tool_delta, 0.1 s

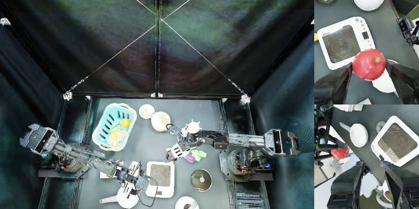R 62 1006 201, -63 74 -25, 61 67 42, 26. L -60 1043 96, 51 84 -18, -36 2 -93, 52. Camera 1240, 1 90 44, 100 -1 0

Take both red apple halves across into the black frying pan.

R562520524480488483499 L436543528494470509490
